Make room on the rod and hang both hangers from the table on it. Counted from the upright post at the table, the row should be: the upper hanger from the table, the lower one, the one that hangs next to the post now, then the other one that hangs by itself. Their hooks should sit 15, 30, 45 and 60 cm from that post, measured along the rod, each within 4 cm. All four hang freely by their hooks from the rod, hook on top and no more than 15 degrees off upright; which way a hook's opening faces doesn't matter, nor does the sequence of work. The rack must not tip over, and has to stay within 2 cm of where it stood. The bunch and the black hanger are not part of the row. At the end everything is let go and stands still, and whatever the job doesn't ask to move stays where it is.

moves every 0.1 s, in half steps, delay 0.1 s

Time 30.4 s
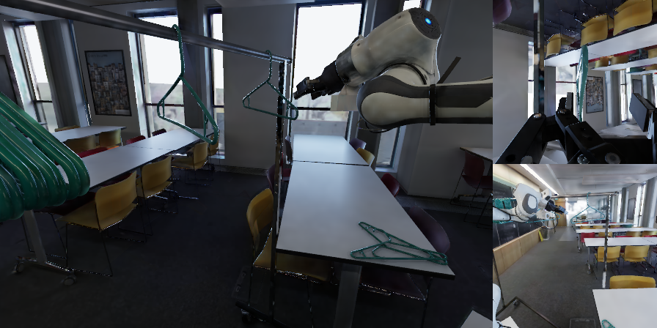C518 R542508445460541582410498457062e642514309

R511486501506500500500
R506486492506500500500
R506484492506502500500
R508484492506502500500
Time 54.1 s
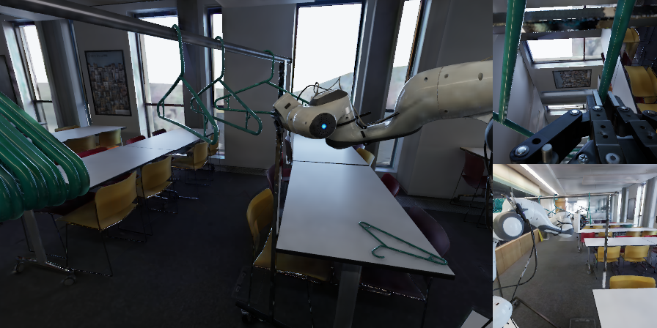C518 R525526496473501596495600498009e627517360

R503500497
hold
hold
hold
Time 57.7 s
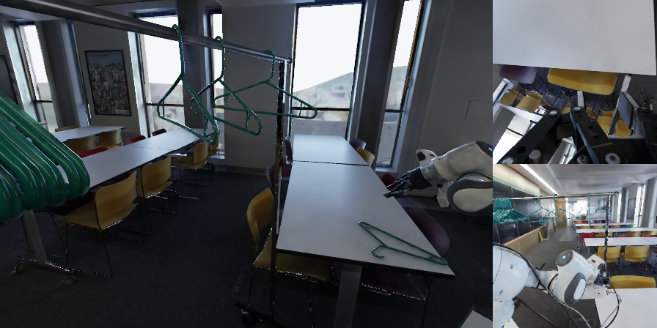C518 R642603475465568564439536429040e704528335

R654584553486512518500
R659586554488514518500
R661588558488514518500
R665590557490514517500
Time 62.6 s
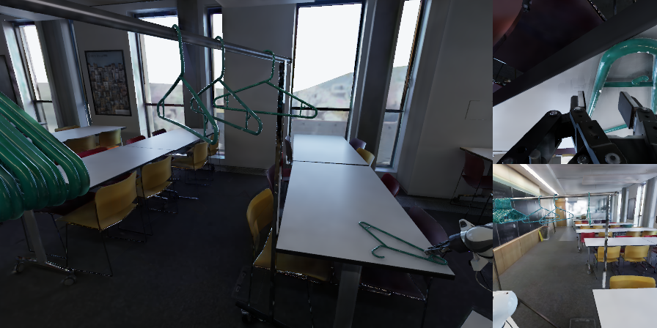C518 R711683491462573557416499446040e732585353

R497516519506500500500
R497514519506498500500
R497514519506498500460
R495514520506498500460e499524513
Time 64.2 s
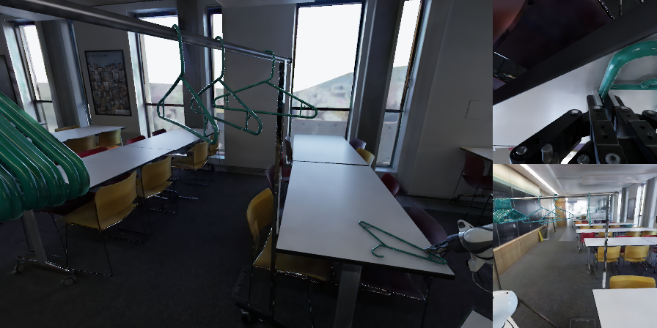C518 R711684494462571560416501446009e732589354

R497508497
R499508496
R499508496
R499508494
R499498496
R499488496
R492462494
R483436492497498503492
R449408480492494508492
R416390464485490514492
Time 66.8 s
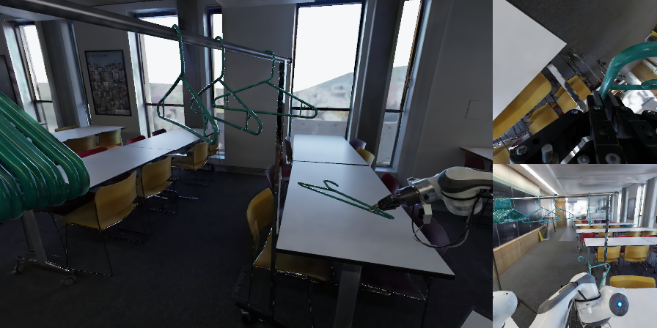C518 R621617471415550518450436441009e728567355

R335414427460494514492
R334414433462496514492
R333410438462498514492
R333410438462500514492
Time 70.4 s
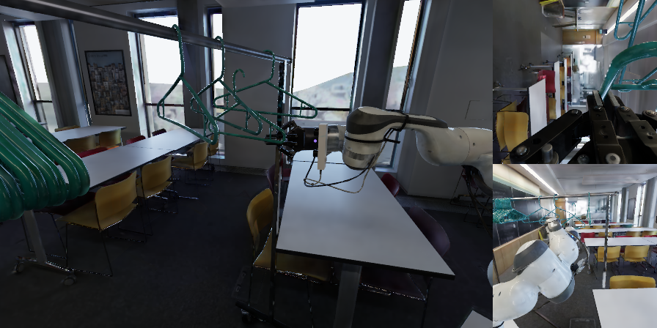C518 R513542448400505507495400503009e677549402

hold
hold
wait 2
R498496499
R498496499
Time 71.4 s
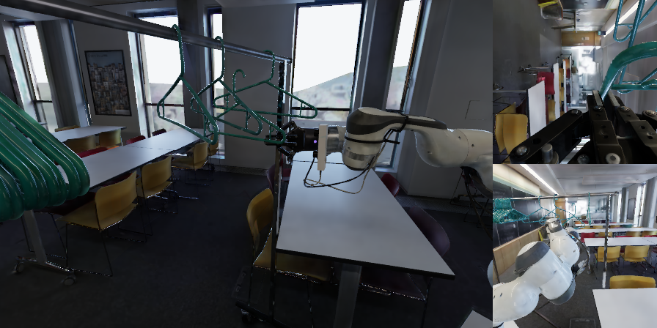C518 R513542448400504506496400503009e677550402

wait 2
R496488507
R489478513
R477454522
R464434530500502500492
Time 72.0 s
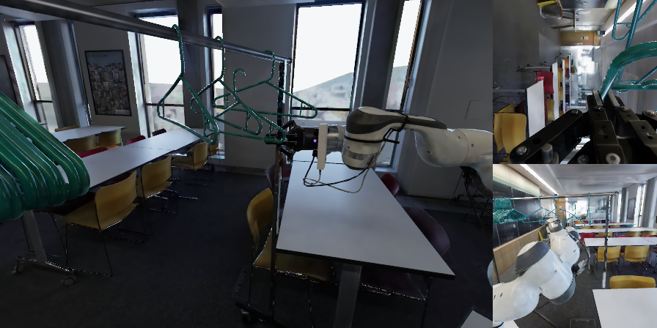C518 R513541449400503507497400502009e676550402

R462418530
R462408530
R472402522499504494492
R481398513496506493492
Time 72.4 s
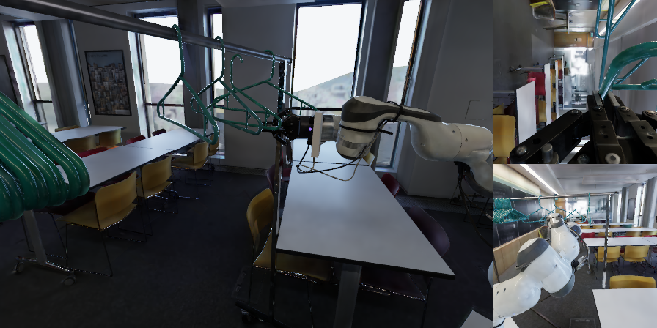C518 R509530452400500506500400501009e672547402

R496406499496506491492
R505418486494506491492
R523446467496504491492
R538474455494504491492
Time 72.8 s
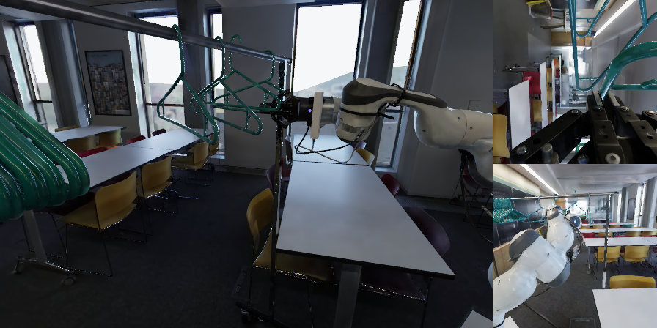C518 R508516452400499507501400500009e669540398

R549500448494504491492
R551524441493504489492
R539550453493504489492
R526566464494504491492
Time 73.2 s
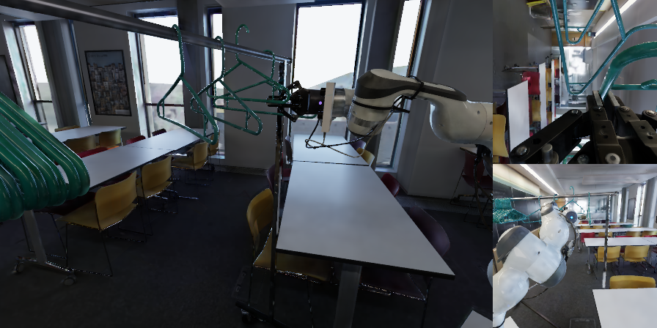C518 R515511446400500506500400499009e675537393

R512570481492504494492
R505566488491504496492
R502550493493502498492
R503542497
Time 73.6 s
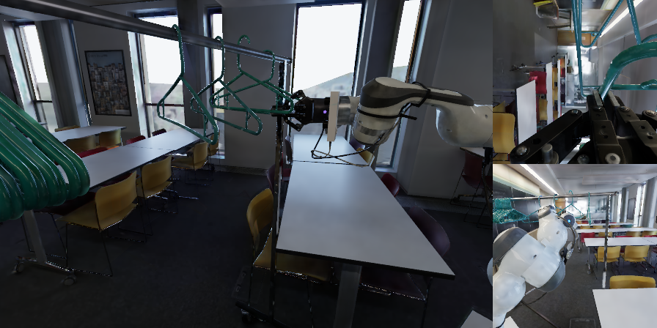C518 R517519442400503507497400501009e679538392

R502528500
R502520500
R500516500
R500514500
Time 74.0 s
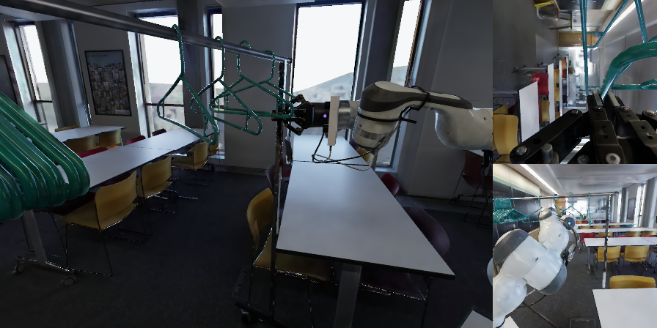C518 R517522442400503506497400502009e680539393

R500514500
R500514500
R500514500
R500510500
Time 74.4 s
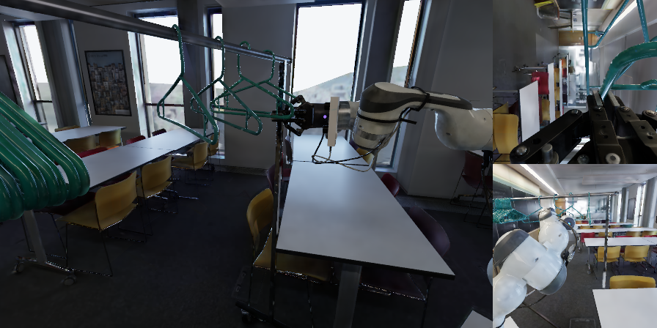C518 R517522442400503507497400502009e680539393

R500506502
hold
hold
hold
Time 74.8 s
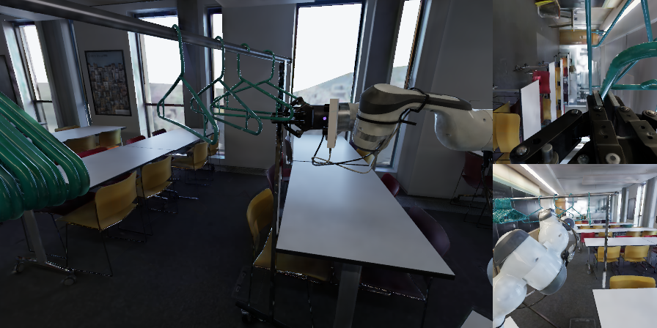C518 R517524442400504508497400502009e680539393

hold
R502498500500502500521
R502498500500502500521
R504498499500500500521
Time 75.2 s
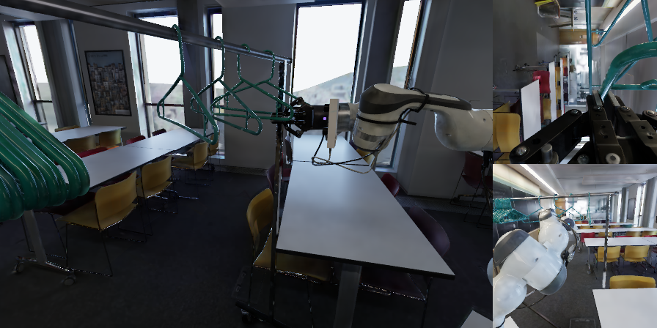C518 R517524443400503508497400502014e680539393

R503500497500500500511
R519500495
R535498493
R576498489
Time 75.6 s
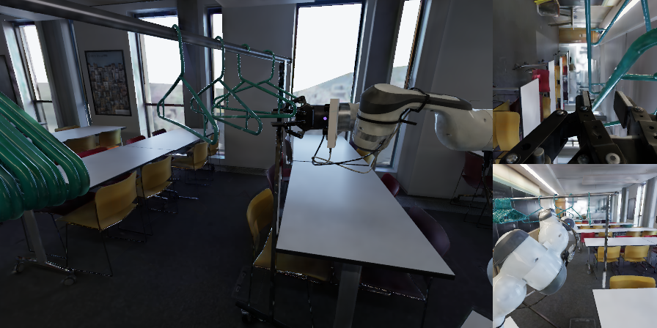C518 R518523443400503509497400502030e681539392

R611498484
R630498477
R638500473498494500500
R610502470496492501500
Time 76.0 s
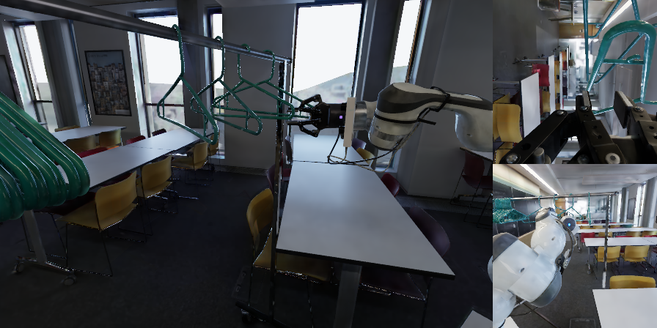C518 R532522444401504511497400501030e691540386

R579504469496492501500
R540504471494492501500
R514504474496494501500
R500504477496494499500
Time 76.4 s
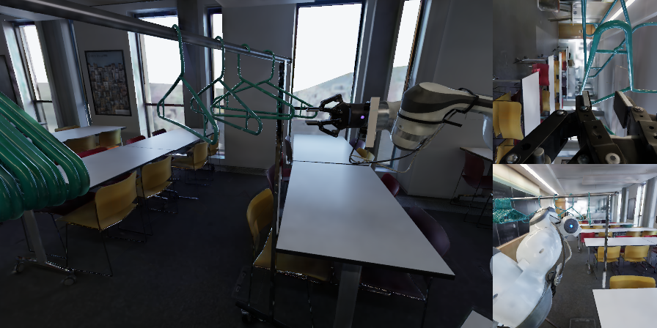C518 R545522443401503511497400501030e702543380

R497504482496494499500
R498502486496496499500
R499502488496496499500
R499500490
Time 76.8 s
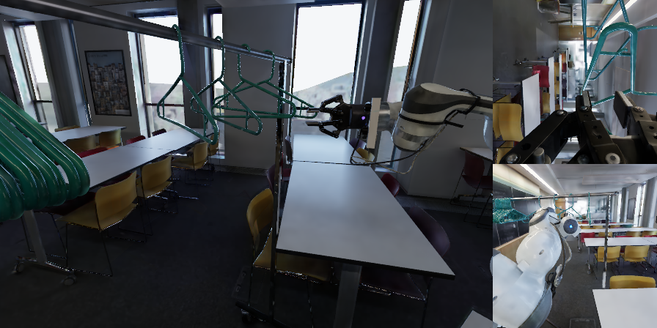C518 R544522441401503510497400501030e702543380

R500500492
R503500495
hold
hold
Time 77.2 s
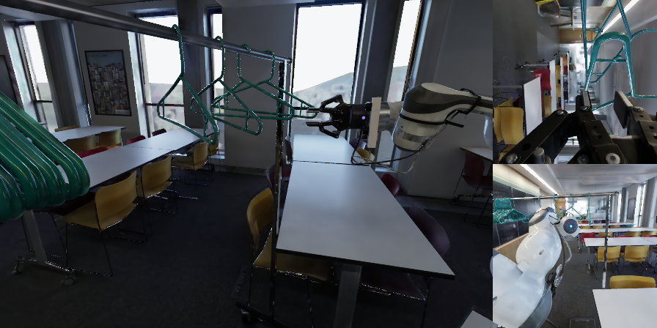C518 R544522440400503508497400503030e703543379

hold
hold
hold
hold
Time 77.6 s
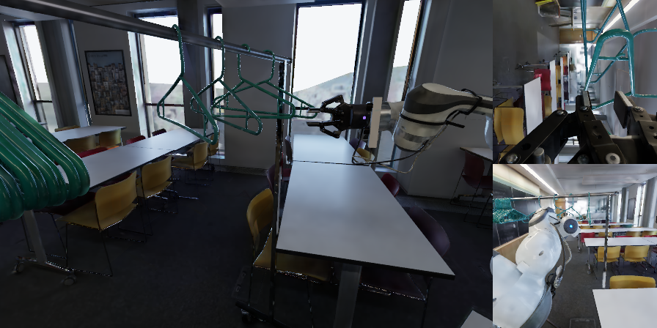C518 R545523440400503508497400503030e703543379

hold
hold
hold
hold
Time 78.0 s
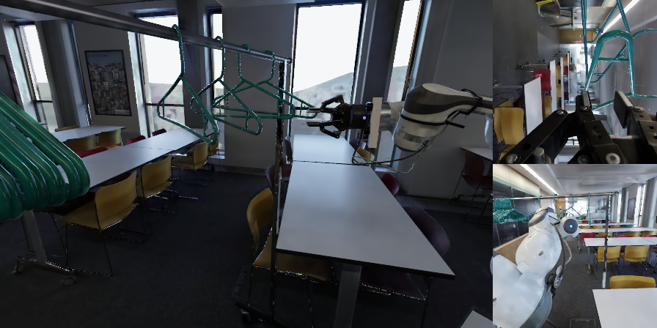C518 R544523440400504508497400503030e703543379

hold
hold
hold
hold
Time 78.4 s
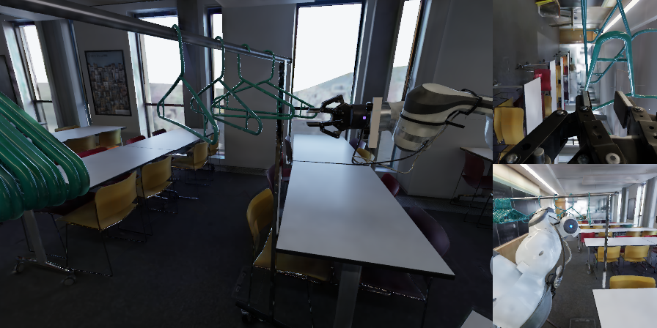C518 R544523440400504508497400503030e703543379

hold
hold
hold
hold
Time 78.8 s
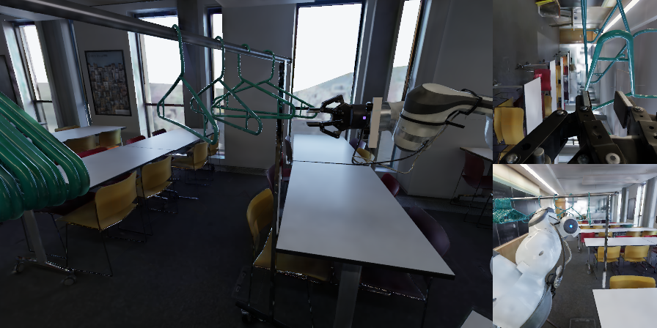C518 R544523440400504508497400503030e703543379

done
